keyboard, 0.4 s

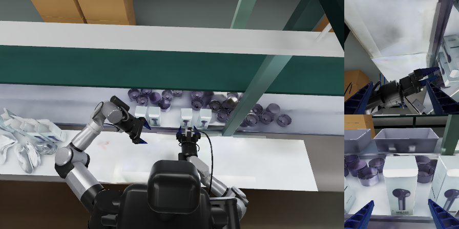R 110 1144 513, -2 25 97, 100 0 2, 83. L -124 1029 406, 49 87 -8, 18 -1 98, 82. Camera 1304, 1 89 47, 100 -1 0

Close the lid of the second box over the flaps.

esc
